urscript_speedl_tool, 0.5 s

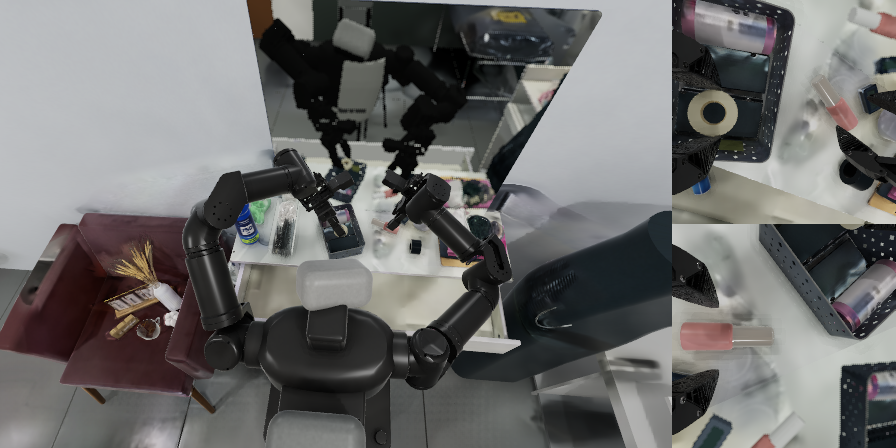R 214 1070 719, -31 94 14, 41 0 91, 64. L 25 1028 652, 42 91 -2, 36 -19 -91, 47. Camera 1129, 1 84 55, 100 -1 0

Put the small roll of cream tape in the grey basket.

speedl(in_tool([0.000, 0.000, 0.000, 0.00, 0.00, 0.00]), a=5) # right
rq_move(80) # right
speedl(in_tool([0.044, 0.039, 0.031, -0.25, -0.01, 0.08]), a=5) # left
rq_move(159) # left
